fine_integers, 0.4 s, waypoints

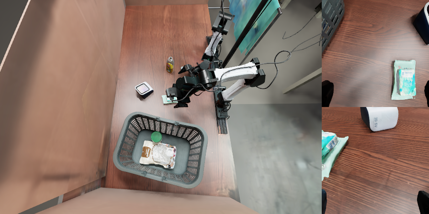R 266 47 60, 88 30 -37, 33 -95 0, 91. L 345 296 240, 55 6 -83, 19 -98 5, 87. Camera 411 651 1072, 1 -35 -94, -100 0 -1
26630,4739,5972,-24213,-4080,-16514,9077,34510,29578,23956,-29862,-3102,-9019,8702

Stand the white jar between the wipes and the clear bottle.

26637,4743,5963,-24215,-4078,-16517,8970,35556,40151,32180,-28885,-2526,-10759,8784
